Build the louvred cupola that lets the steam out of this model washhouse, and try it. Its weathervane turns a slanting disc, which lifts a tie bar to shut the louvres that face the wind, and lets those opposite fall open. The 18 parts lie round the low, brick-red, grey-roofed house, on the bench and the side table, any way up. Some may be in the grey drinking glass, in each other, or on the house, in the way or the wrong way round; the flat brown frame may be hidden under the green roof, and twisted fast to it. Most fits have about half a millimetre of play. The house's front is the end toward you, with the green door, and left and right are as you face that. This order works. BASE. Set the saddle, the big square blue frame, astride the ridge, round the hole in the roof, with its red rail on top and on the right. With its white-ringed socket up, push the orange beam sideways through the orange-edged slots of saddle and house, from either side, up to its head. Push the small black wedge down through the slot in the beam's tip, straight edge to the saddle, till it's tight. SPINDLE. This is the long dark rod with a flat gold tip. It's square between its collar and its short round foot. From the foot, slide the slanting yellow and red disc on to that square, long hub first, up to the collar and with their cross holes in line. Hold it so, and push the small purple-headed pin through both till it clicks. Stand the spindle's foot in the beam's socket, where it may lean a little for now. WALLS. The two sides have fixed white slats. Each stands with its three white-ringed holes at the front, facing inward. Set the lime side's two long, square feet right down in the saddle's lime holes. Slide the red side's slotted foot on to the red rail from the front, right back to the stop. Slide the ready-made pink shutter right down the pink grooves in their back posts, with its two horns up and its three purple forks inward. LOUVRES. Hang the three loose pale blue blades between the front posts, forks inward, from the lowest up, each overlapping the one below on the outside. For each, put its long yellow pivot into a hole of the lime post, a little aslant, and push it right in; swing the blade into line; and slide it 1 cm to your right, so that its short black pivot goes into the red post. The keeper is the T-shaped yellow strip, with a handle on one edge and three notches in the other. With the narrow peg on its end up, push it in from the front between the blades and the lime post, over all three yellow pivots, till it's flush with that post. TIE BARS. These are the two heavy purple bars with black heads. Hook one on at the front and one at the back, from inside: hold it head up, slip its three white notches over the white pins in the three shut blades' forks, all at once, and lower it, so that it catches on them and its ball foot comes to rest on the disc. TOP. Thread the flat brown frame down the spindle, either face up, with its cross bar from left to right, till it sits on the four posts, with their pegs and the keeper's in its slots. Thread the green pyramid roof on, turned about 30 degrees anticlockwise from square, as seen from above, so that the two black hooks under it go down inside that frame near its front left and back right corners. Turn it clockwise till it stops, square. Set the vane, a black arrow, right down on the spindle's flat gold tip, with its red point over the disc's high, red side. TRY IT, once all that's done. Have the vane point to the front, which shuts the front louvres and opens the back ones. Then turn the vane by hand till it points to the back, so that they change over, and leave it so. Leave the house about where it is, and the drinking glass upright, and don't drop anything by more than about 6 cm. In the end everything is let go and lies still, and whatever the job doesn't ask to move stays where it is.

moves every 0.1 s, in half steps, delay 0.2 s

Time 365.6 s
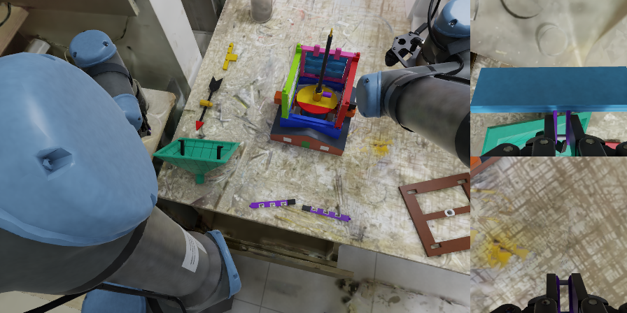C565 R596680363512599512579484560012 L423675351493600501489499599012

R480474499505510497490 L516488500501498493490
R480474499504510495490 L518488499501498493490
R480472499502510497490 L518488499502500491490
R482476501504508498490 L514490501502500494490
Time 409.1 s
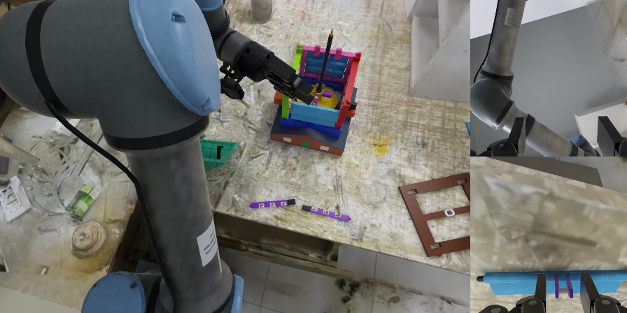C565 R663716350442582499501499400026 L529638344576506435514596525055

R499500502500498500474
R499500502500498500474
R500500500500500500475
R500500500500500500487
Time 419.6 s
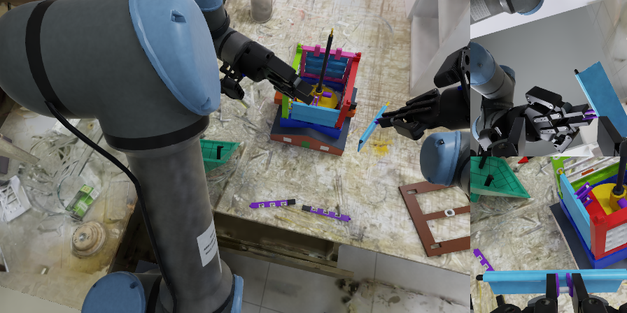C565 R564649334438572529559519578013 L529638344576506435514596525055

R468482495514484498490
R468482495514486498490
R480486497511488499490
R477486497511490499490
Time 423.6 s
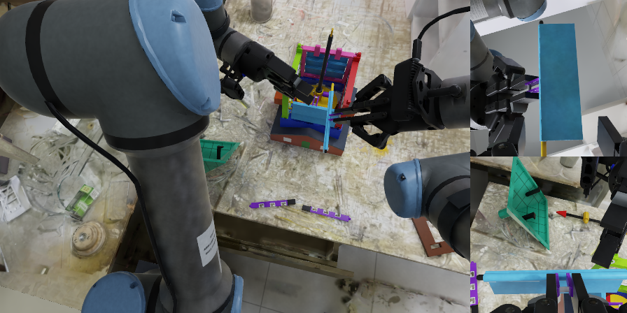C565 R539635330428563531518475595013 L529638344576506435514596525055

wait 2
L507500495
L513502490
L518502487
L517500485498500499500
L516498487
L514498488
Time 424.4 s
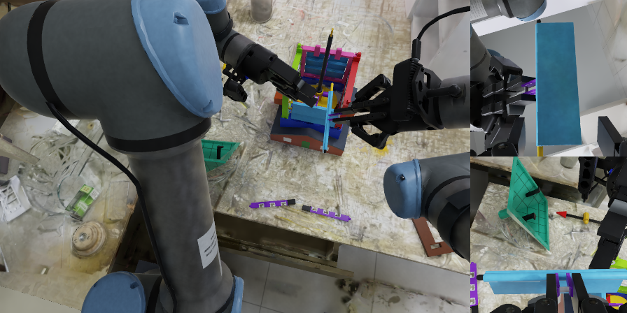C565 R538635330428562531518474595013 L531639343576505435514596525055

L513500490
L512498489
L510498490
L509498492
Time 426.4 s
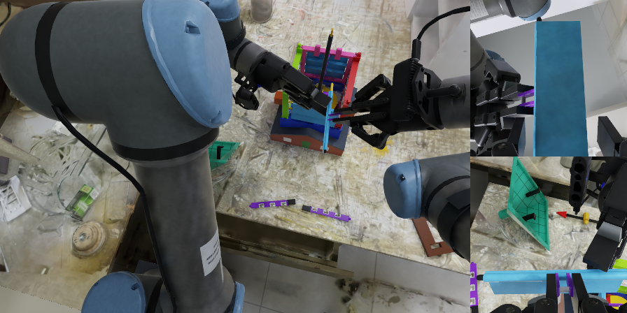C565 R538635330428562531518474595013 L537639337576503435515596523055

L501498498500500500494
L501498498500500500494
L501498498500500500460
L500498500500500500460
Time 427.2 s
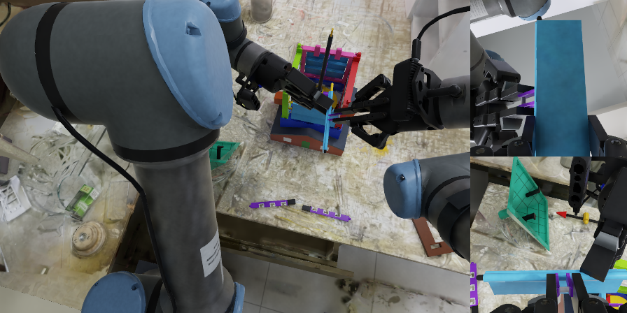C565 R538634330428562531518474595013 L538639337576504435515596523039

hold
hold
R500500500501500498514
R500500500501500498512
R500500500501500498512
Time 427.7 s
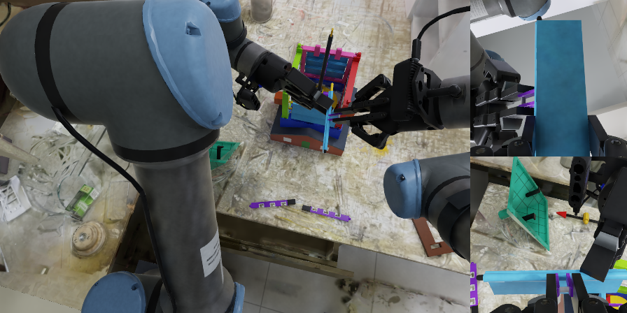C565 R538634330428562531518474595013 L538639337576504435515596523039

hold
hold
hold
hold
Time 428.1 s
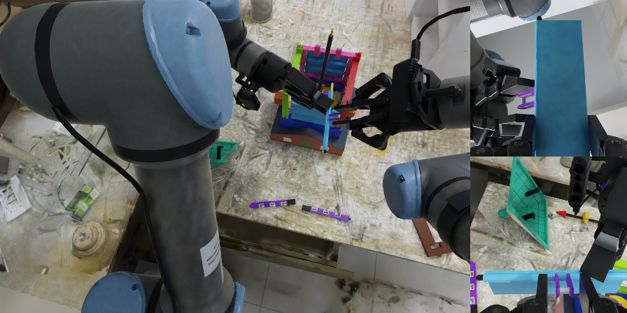C565 R538634330429563531518474595025 L538639337576504435515596523039

R508492496
R516486492
R525480492
R525478492
R523478493
R522484495495504503500
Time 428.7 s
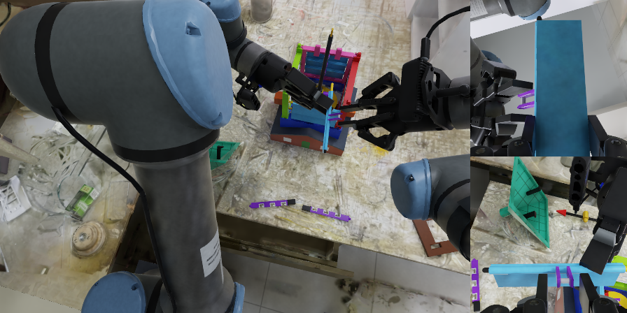C565 R542632328429563531518474595025 L538639337576504435515596523039

R524490499492510504500
R521504506482520506500
R514516514479526507500
R507518511483520505500
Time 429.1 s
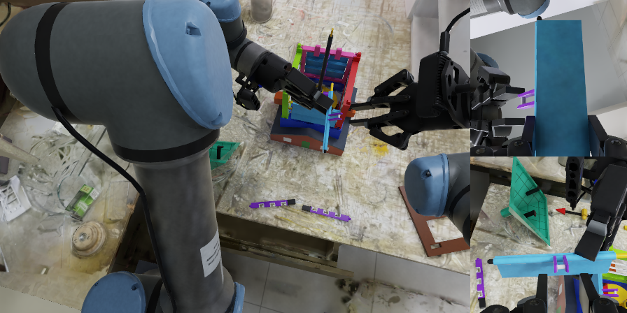C565 R546630327429563532524479595025 L538639337576504435515596523039

R507520511483520505500 L499504502500498510490
R506522512481522505500 L496510505498498519490
R506522512482520506500 L496510505498498519490
R504520511483520505500 L494514508498496522490
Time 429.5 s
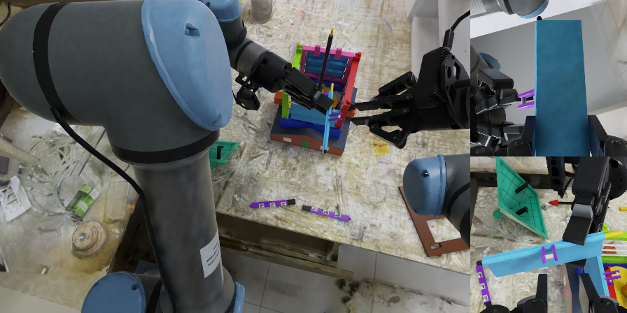C565 R547634330432564534538492592025 L538640337576507435510597523039

R504524514481524505500 L492518507498494529490
R506522512482522503500 L492516507499494527490
R506522512482522506500 L494516508499494527490
R507522513482522506500 L493518509498490529490
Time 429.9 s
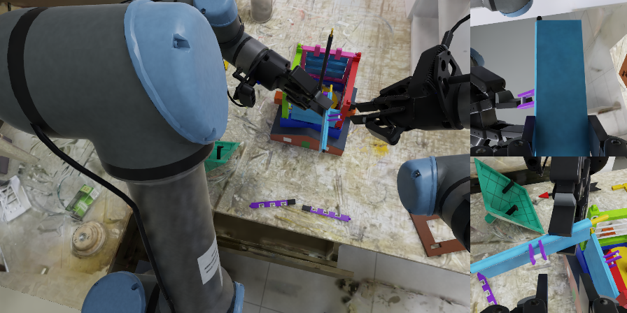C565 R548638332435566536551503586025 L537642338576519437493598521039

R506522512482522506500 L494516508497490526490
R506522512482520503505 L494516508497488526490
R504522514479524507505 L494518508499486527490
R504520514483520505505 L492516507498486524490
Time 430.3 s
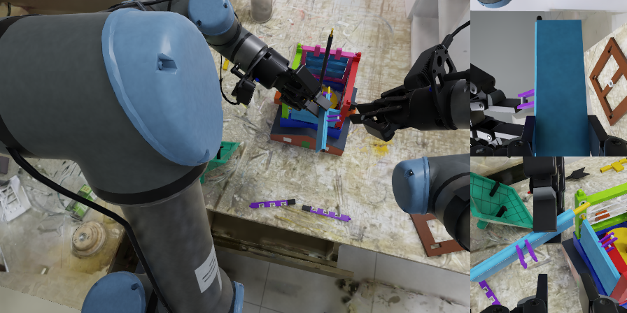C565 R549641334437568537561514578025 L536645340575530441477595519039

R504518514483522505500 L494516508498484522490
R506522515481524505500 L493518509498480524490
R504520514482522506500 L494516508498482522490
R504520514482520506500 L494516508498480522490
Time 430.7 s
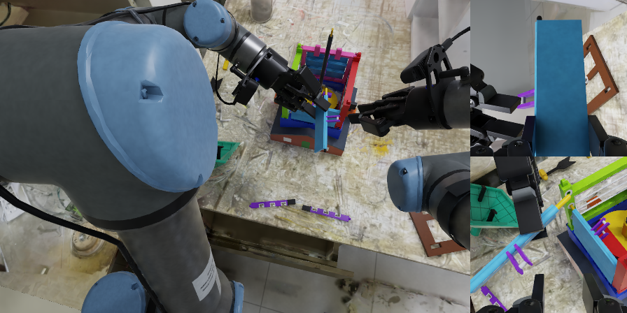C565 R551645336440571538572525565030 L535648341575542449460590515039

R504522514481522505500 L493518509498478522490
R504520514483520505500 L494514508498480519490
R504516511486518504500 L493516509498478519490
R504514511486516504500 L493520509497472520490
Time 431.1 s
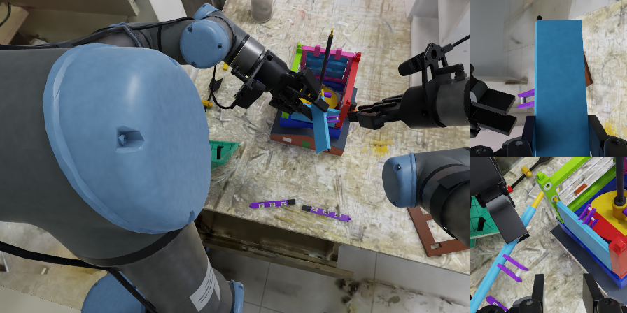C565 R551649339443573538579535551030 L534651342575551458447584507039

R504510508490512503500 L491524511497462523490
R501506506496504502500 L492522514497460520490
L492522514498460516490
L490522513497460513490
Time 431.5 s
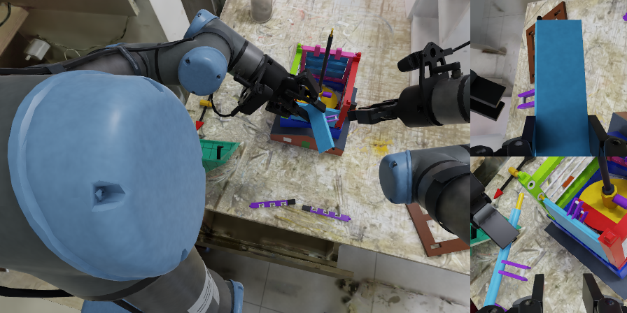C565 R552651340444574538581539544030 L533655344575560473436577494039

L490522513497458510490
L490522513497456508490
L492522514496456505490
L491522511496456502490
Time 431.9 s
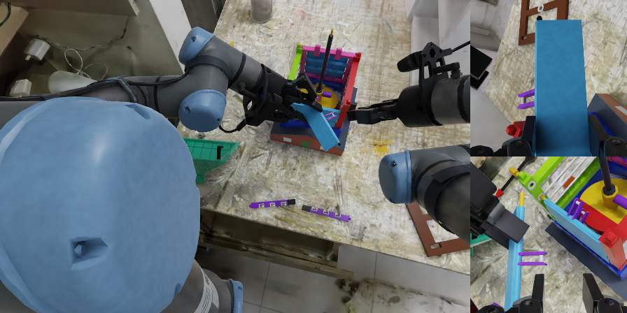C565 R552651340444574537581539544030 L532659346575565492435572475039

L493520512497458498490
L491522511497458495490
L491522511496460492490
L491522511495458491490
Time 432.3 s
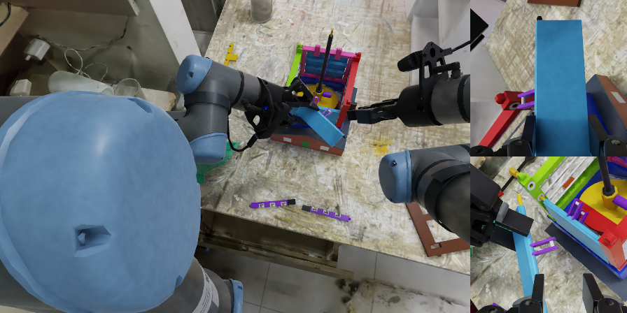C565 R552651340444574538581539544030 L530662349575565511445572457039

L493522512496462489490
L493520512497466488490
L497514508499480492490
L499512507498488496490
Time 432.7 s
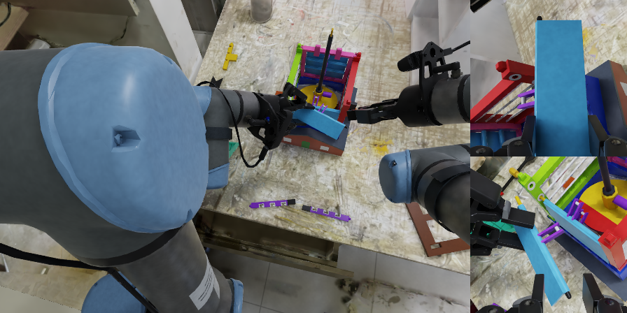C565 R552651340444574538581539544030 L529666351575560529462574444039

L501510511498494499490
L502510514500494497490
L502508514500494497490
L501506511
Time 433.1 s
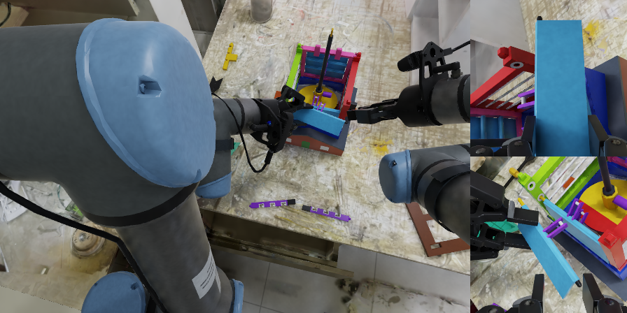C565 R552651340444574538581539544030 L529667352574558533468574442039

L503506510
L503506510
L503506510
L503504510
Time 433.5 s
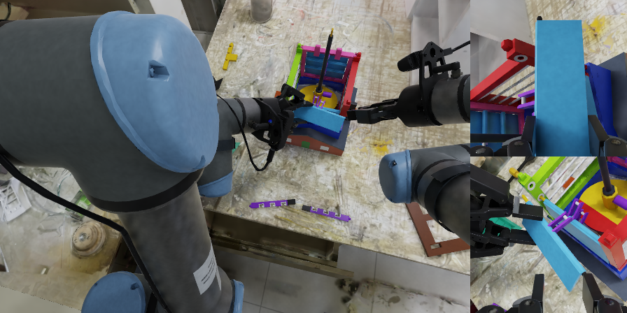C565 R552651340444574538581539544030 L530668354574558534469575441039

L501504508
L502506507
L501506506
L502504507
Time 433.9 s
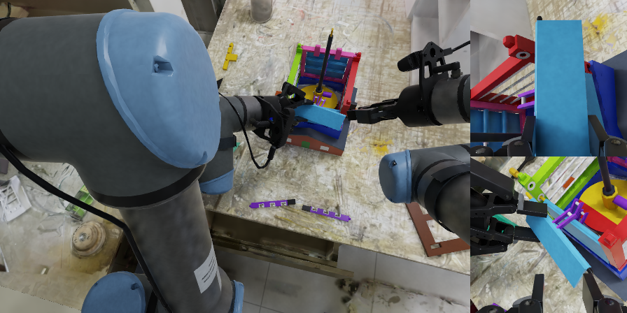C565 R552651340444574538581539544030 L530668356574558534469575441039

L501504506
L501504506
L499506504
L501504506
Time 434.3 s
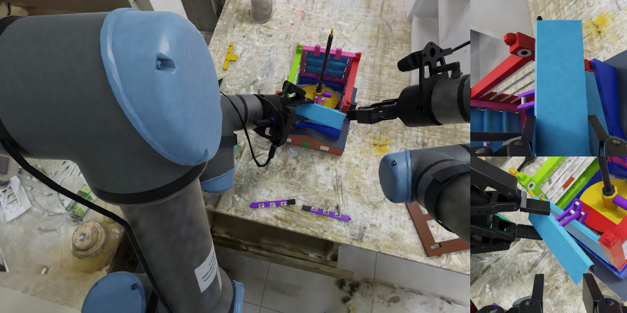C565 R552651340444574538581539544030 L530669356574558534469575441039

L501504506
L502504507
L501504506
L501506506
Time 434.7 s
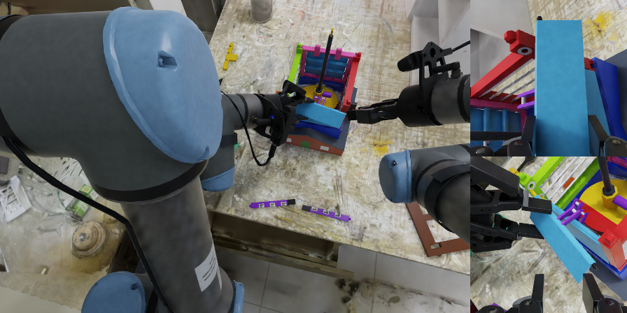C565 R552651340444574538581539544030 L531669357574558534469575441039

L501504506
L501504506
L500504503
L500504500
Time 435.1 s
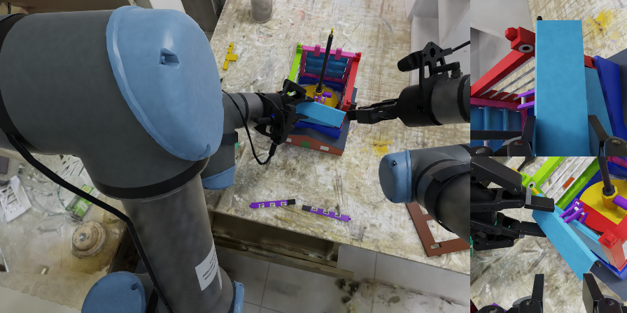C565 R552651340444574538581539544030 L531669358574558534469575441039

hold
hold
hold
L499502502500498500490
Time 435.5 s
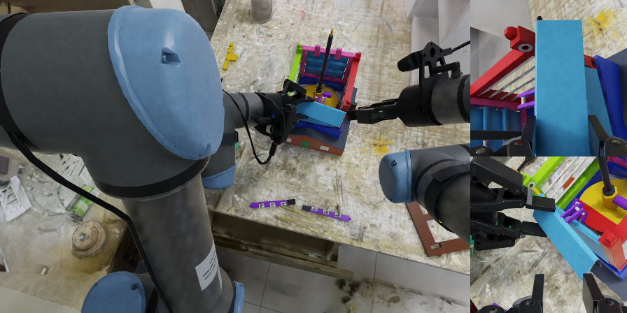C565 R552651340444574538581539544030 L531669358574558534469574441039

L499502504501496498490
L498502506501494498490
L496502505501492498490
L496502505500492500490
hold
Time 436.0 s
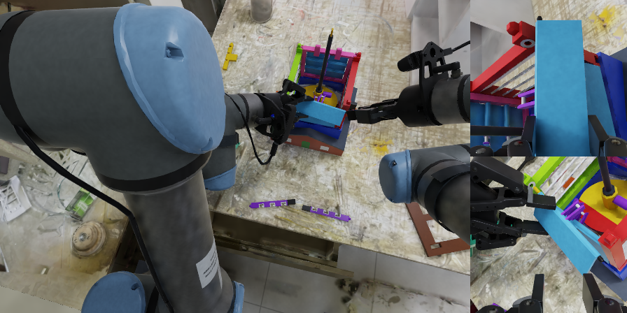C565 R552651340444574538581539544030 L530670359573557537472575440039

L499502502
L496500502
L495500503
L493500502
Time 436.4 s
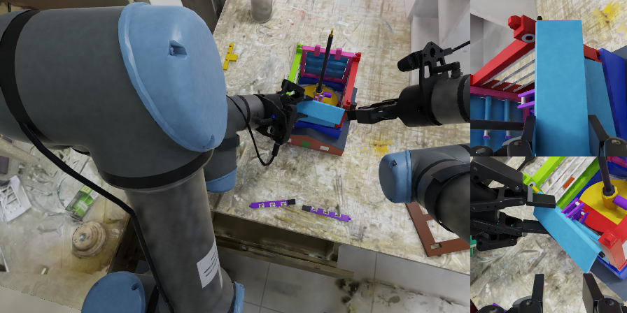C565 R552651340444574538581539544030 L530670360573557539473575440039

L496498502
L493498502
L495498503
L495498503503498500490
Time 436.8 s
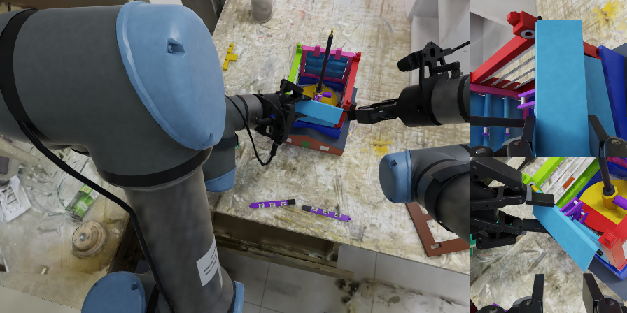C565 R552651340444574538581539544030 L529670360573557538473575440039

L495498503
L493500502
L493500502
L494500501
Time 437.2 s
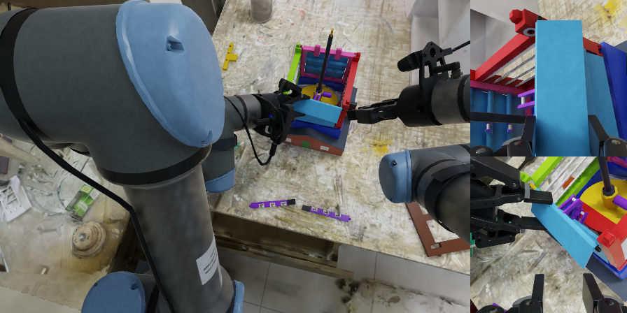C565 R552651340444574538581539544030 L528670361572556540474576440039

L496500502497498500490
L495500503
L495500503
L493498505
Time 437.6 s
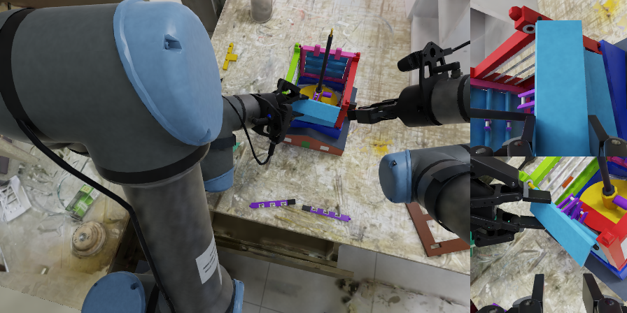C565 R552651340444574538581539544030 L528670361572557540474575439039

L492498504502498501490
L491498505
L491500505502496501490
L495498503
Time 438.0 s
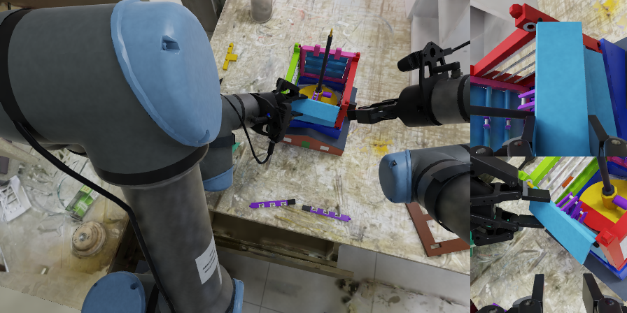C565 R552651340444574538581539544030 L527670361571557540474575439039

L498498503501490498490
L502500504500486500490
L502500504500484500490
L504500501500492500490
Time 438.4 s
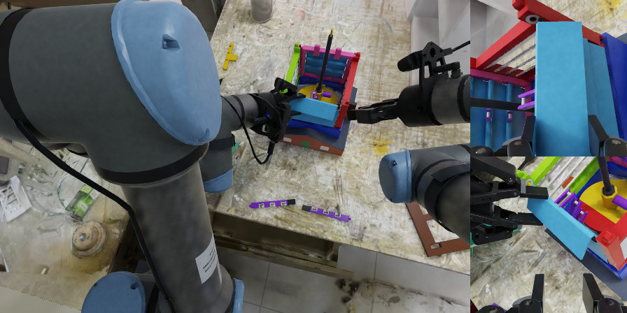C565 R552651340444574538581539544030 L526670362569557544478576438039

hold
L505500497
L505500497
L507500498
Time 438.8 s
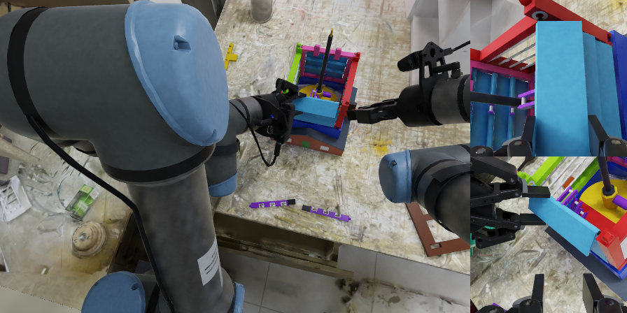C565 R552651340444574538581539544030 L527670362568557547480576438039

L506500499
L506500499
L504500498
L507500498
